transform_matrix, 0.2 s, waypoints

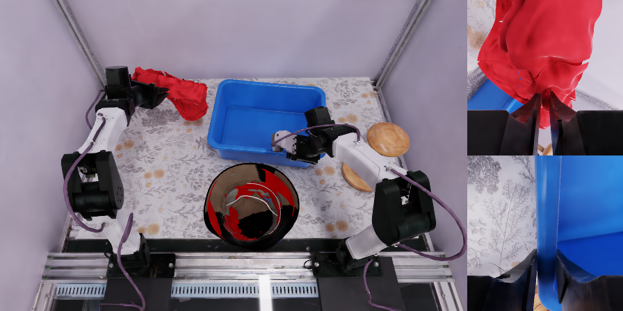R 327 -192 113, 32 36 -88, 95 -11 30, 20. L 503 253 237, 79 -29 -53, 50 -18 85, 9. Camera -186 16 976, 51 1 -86, 0 -100 -2
right matrix: -0.009 0.947 0.320 0.327 0.927 -0.112 0.357 -0.192 0.374 0.301 -0.877 0.113; gripper: 0.020
left matrix: 0.346 0.502 0.793 0.503 0.938 -0.181 -0.295 0.253 -0.004 0.846 -0.533 0.237; gripper: 0.009

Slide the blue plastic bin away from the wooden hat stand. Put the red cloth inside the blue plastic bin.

right matrix: -0.034 0.935 0.353 0.333 0.879 -0.140 0.455 -0.163 0.475 0.325 -0.817 0.116; gripper: 0.000
left matrix: 0.318 0.401 0.859 0.511 0.948 -0.135 -0.288 0.247 0.001 0.906 -0.423 0.285; gripper: 0.000
